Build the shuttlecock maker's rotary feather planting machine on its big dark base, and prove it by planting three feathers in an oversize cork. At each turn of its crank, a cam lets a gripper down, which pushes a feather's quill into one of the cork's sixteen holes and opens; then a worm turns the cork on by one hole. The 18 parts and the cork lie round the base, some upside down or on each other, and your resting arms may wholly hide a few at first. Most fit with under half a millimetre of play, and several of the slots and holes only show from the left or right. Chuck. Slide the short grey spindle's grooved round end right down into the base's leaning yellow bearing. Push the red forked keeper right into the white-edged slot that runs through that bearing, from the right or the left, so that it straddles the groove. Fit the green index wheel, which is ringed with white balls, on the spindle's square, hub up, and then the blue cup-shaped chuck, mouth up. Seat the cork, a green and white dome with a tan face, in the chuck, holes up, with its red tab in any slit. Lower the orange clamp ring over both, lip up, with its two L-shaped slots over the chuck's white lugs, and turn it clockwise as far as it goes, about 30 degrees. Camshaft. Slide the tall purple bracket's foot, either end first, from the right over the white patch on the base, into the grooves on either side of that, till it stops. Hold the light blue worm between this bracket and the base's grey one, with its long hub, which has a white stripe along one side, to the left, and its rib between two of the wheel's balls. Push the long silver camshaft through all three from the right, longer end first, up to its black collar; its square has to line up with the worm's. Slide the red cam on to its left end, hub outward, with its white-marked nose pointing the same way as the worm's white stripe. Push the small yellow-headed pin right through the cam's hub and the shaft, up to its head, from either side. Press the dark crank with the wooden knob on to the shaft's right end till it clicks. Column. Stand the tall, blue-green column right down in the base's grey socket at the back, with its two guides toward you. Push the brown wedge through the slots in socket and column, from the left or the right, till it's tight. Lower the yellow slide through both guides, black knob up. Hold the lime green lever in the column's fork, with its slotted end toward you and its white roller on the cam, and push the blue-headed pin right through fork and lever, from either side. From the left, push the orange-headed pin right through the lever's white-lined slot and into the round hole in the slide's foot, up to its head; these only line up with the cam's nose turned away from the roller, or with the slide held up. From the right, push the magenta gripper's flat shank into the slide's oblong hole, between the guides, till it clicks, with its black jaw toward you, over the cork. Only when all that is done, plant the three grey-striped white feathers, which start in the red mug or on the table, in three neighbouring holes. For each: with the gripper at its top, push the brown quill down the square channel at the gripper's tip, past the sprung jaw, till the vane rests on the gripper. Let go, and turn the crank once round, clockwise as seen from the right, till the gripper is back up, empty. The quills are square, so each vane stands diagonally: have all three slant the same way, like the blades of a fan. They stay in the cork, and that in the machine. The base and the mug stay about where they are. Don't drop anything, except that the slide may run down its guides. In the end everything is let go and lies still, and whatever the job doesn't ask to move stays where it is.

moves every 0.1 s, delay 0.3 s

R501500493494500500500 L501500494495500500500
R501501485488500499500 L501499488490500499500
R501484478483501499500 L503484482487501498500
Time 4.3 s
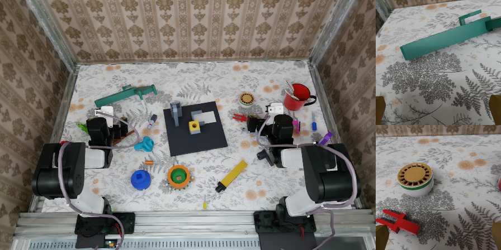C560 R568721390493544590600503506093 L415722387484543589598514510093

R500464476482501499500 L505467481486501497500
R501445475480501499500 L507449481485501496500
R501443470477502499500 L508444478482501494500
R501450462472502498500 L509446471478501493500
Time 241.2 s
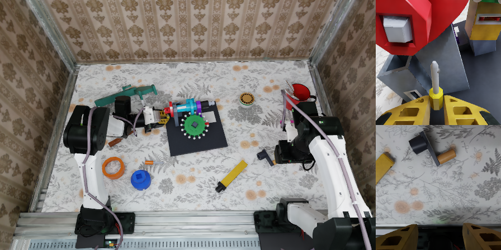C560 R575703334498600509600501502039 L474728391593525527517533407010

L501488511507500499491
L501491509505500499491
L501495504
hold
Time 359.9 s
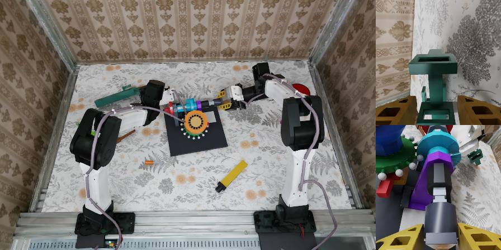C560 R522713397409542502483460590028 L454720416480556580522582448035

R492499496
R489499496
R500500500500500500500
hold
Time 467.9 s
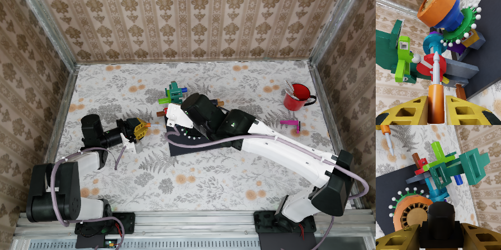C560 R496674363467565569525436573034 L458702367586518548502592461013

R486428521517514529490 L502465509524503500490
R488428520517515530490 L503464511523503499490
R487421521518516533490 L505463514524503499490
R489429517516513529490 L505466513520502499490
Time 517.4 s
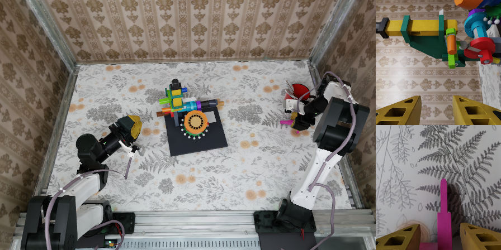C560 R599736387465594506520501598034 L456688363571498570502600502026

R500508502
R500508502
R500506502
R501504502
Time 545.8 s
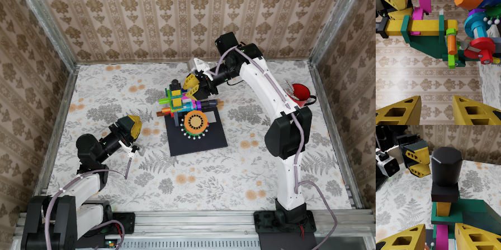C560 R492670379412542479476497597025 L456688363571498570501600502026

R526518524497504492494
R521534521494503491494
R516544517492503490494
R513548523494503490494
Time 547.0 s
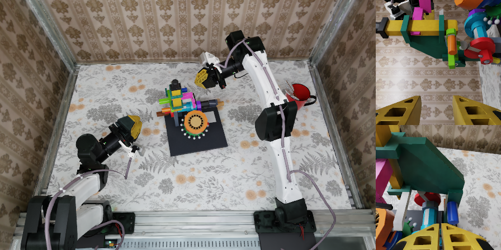C560 R500684398411542481478497598000 L456688363571498570501600502026

R499533509497502491507
R498528506497502491500
R498523504497503491500
R499519503497503491500
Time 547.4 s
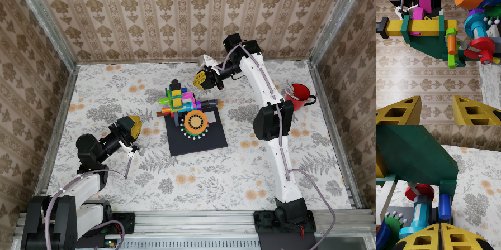C560 R499690401411542482478496597000 L456688363571498570501600502026

R499519503497504491500
R499518503497504491500
R501519504497504491500
R504512503498504491500
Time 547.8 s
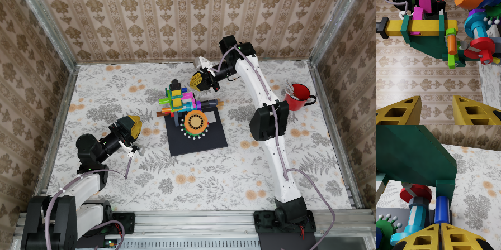C560 R495692401411542481477496597000 L456688363571498570501600502026

R507511503498504491500
R508511503498504491500
R509512504499504491500
R509513503498504491500
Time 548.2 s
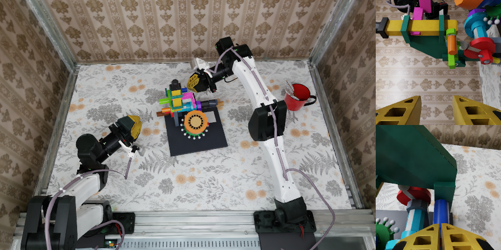C560 R493694401411542480477498597000 L456688363571498570501600502026

R508514503499503491500
R508513502499503491500
R507511503499502493500
R506508502499502495500
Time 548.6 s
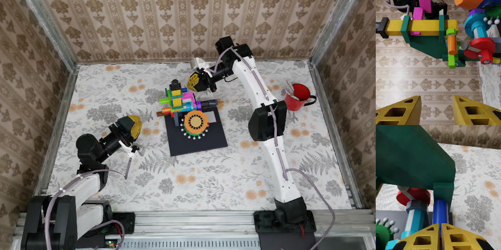C560 R493694402412542480478498597000 L456688363571498570501600502026

R504505500499501497500
R502506499
R501504498
hold
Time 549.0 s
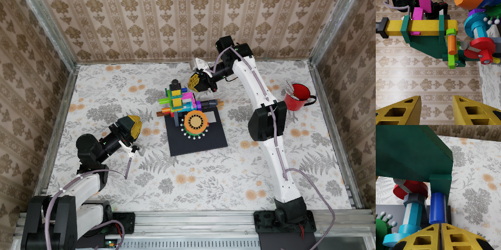C560 R494695402414547483479498598000 L456688363571498570501600502026

hold
hold
R497499498
R495498497
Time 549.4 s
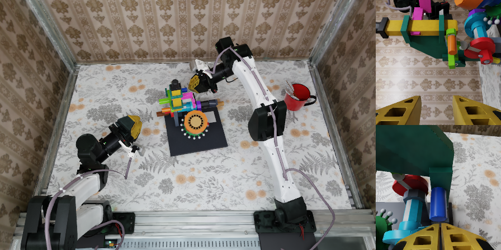C560 R494697402414549482479500598000 L456688363571498570501600502026

R494496498
R493489501504500502500
R491482501506499503500
R489480500507499504500
R487479499508498504500
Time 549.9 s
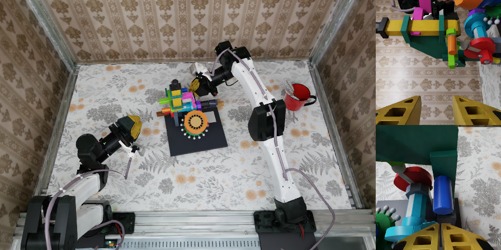C560 R495702401415549479480507598000 L456688363571498570501600502026

R486479498507497505500
R488476498508497505500
R488476498508497506500
R486479496506497507500
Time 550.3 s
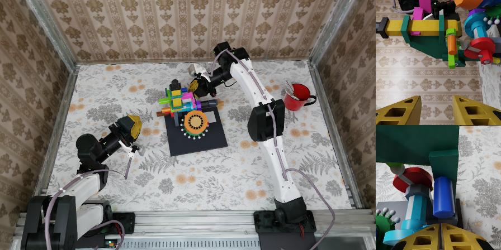C560 R493702400416549479480508598000 L456688363571498570501600502026

R486479495505497507500
R486478495505496507500
R488472497507497508500
R492472500507498508500
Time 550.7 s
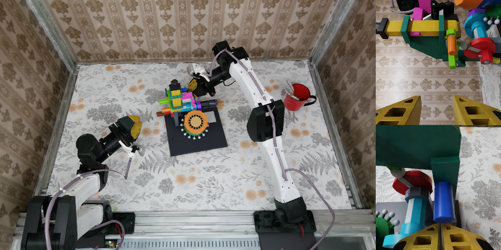C560 R492702400416550479479507598000 L456688363571498570501600502026

R493475501506498508500
R496476502506499507500
R498477504506499506500
R500477505507500506500
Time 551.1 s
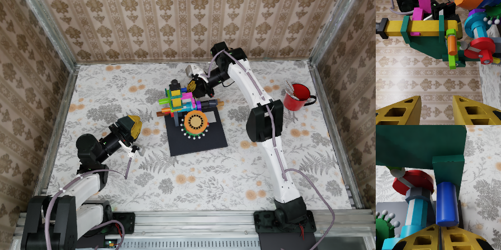C560 R492702400417551479479507598000 L456688363571498570501600502026

R499477505507500506500
R497480503506499506500
R496477503507499507500
R496475503507499507500
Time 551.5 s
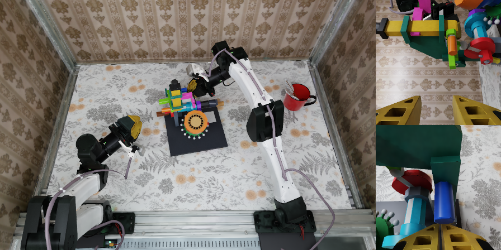C560 R493702400417551479480507598000 L456688363571498570501600502026

R496476503507499507500
R496474502507499507500
R496476501506499506500
R497481500504499504500
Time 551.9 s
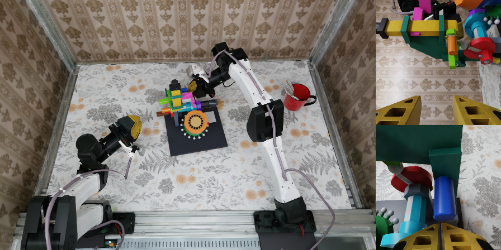C560 R493703400417551479480507598000 L456688363571498570501600502026

R496485500504499504500
R496489499503499503500
R496494499
R497500498
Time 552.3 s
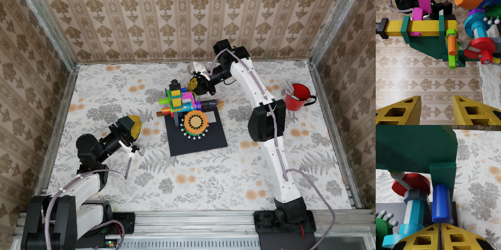C560 R493699401415549481480503598000 L456688363571498570501600502026

R498506499
R500509500498500498500
R500509500498500498500
R500509500498500498500
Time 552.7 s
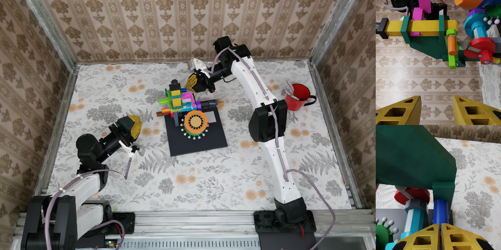C560 R492694401413546482479498598000 L456688363571498570501600502026

R500509500
R501510501
R502510502498501498500
R502510501498501498500
R502510501498501498500
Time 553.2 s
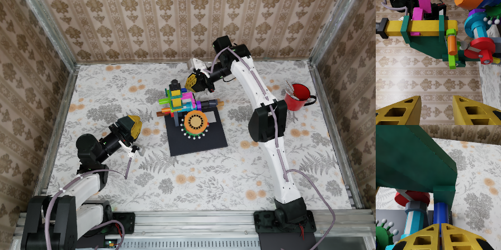C560 R491694401413546482479498598000 L456688363571498570501600502026

R502510501498501498500
R502510501498501498500
R502509501498501498500
R500500500500500500500
R500500500
hold
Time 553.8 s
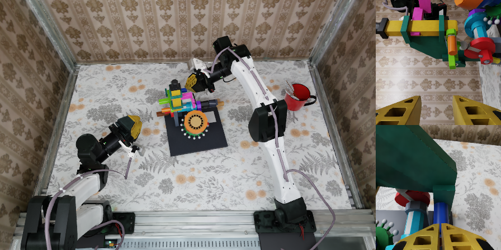C560 R492694401413545482479498598000 L456688363571498570501600502026

hold
R509495503
R518489505501500501500
R531494504503503498500
R543501500503506495500
R543499502503510493514
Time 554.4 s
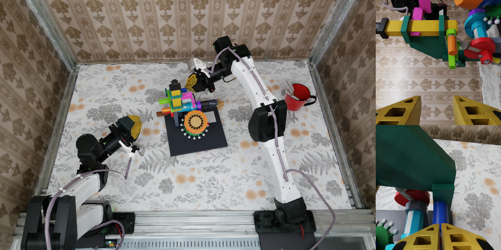C560 R492694402413545482479498598000 L456688363571498570501600502026

R534479511511511494512
R524467516515511495507
R522470514511511494500
R528477512507515492508
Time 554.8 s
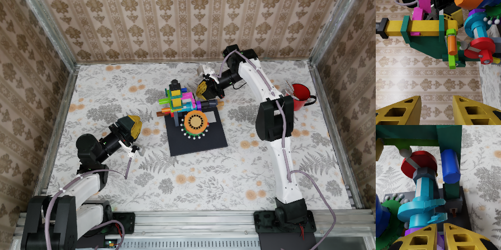C560 R503703400416551482485511598008 L456688363571498570501600502026

R535481513505519490508
R543481515505523489508
R545476518507525489500
R544474517508526490500
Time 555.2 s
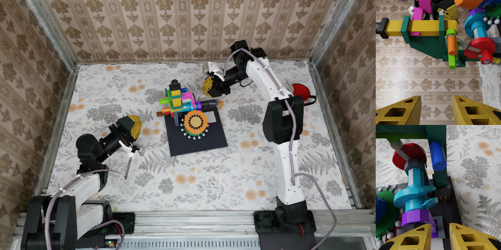C560 R509702402419558492496508600017 L456688363571498570501600502026

R543475516508527490500
R543477515508527491500
R544477516509528492500
R545477515509528493500
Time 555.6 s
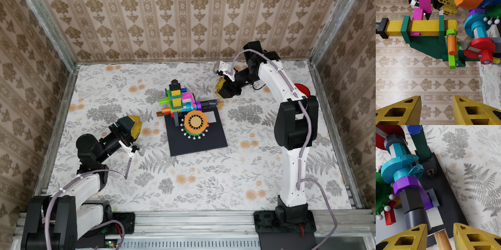C560 R521702404427568507519510598022 L456688363571498570501600502026

R545476515510528494500
R545475514511529494500
R545474513512529495500
R545473512512529495500
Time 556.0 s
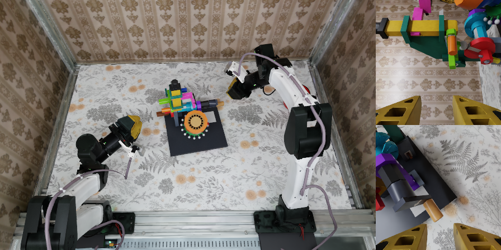C560 R533704405438575523543508590022 L456688363571498570501600502026

R546472512513529496500
R546473511513529496500
R546473509514530497500
R546473508515530497500
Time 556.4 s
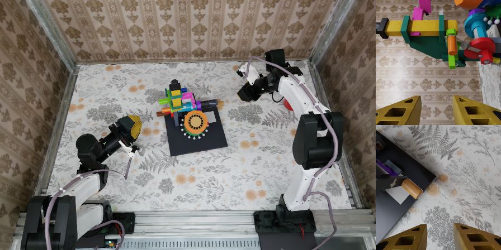C560 R545704404451578538565505576022 L456688363571498570501600502026

R547472508516530498500
R547470508516530498500
R548470507517530498500
R547470505518530499500
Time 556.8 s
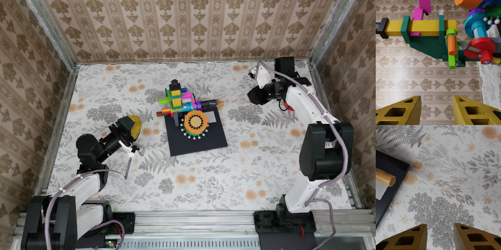C560 R556706403465579550583501556022 L456688363571498570501600502026

R547471502518530499500
R547470502519530499500
R547469502520530499500
R547470501521530500500
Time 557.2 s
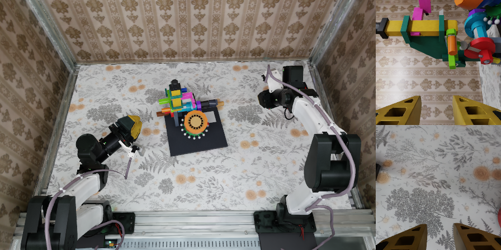C560 R568706400481578560594498533022 L456688363571498570501600502026

R547470500521530500500
R544471500521528499500
R539471501520525499500
R534472502519521498500
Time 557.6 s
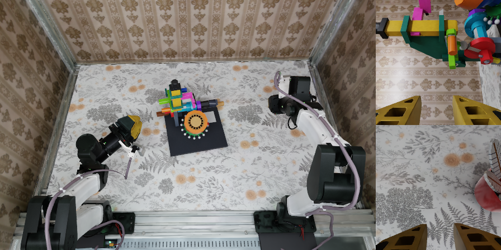C560 R579708396496574567600498508022 L456688363571498570501600502026

R527469505517516498500
R524471507516513498500
R521472508515511497500
R521475507514510497500
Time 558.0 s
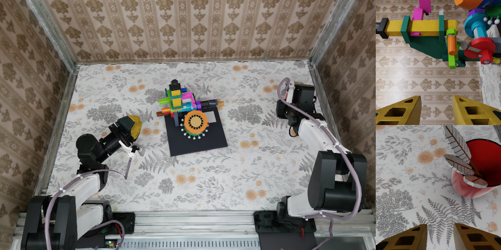C560 R587710393509570571599499488022 L456688363571498570501600502026

R520477507513509497500
R519477508513509497500
R519478507512508497500
R519480507512508497500
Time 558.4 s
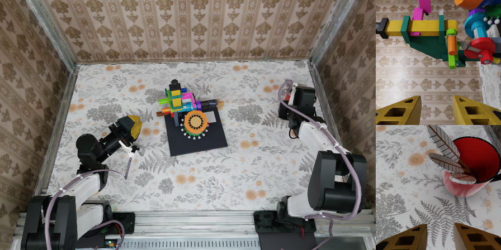C560 R590711393514568572598500482022 L456688363571498570501600502026

R517479507511507497500
R515478508511506496500
R513477508510506496500
R513478508510505496500
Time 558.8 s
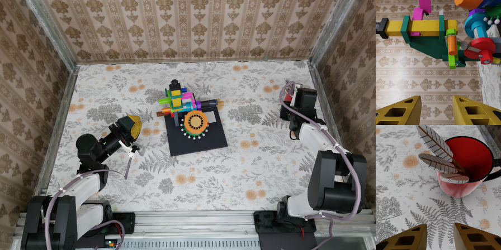C560 R592712393516567572598501478022 L456688363571498570501600502026

R512478507510505496500
R512478508510505497500
R511480507509504497500
R508482505507503498500
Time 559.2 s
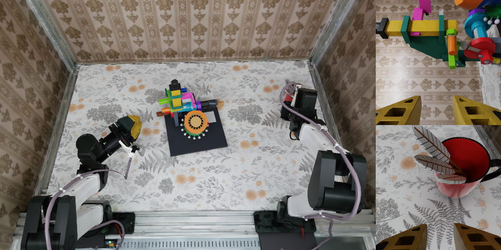C560 R593711393517566573597501477022 L456688363571498570501600502026

R504486503505502498500
R501490502504501499500
R500495501
hold
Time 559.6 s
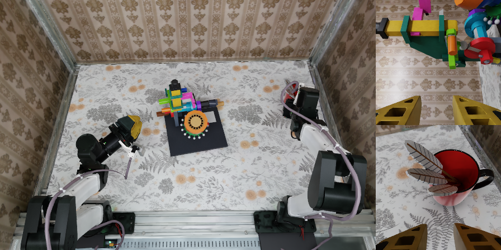C560 R596708394521562576596500473022 L456688363571497570501600502026

R498502499
R498502499
R498502499
R499502499
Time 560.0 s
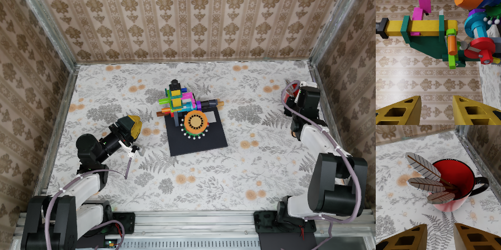C560 R596706395523559578596500472022 L456688363571497570501600502026

R499502499
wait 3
R499500496497495498500
R497500492494490496500
R497500491492485494500
R497502491491481493500
R496503494490478492500
R494502497491475491500
R494497500492472490500
R494494503494470489500
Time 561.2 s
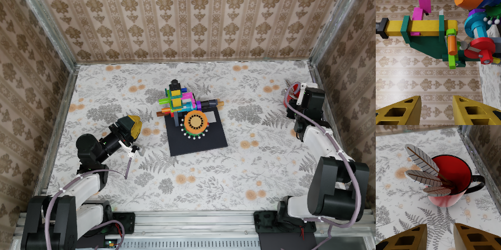C560 R597706392519562576598493480022 L456688363571497570501600502026

R494493505496469489500
R492496504496468490500
R492499504496468491500
R492501505496468491500
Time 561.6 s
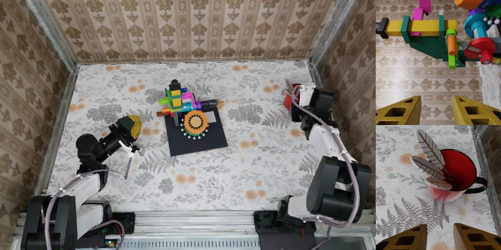C560 R598706391510565575598483501022 L456688363571497570501600502026

R491502505498468492500
R491502505499468492500
R491501505501468492500
R491499505502468492500
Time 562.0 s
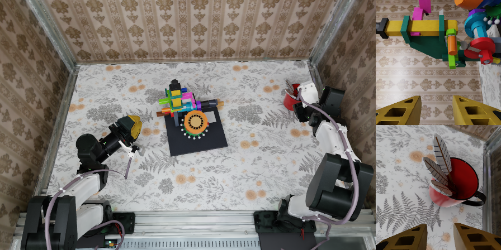C560 R599704391499566575593472525022 L456688363571497570501600502026

R491499505504468493500
R491499505505468493500
R492499506506468494500
R492499506508469494500
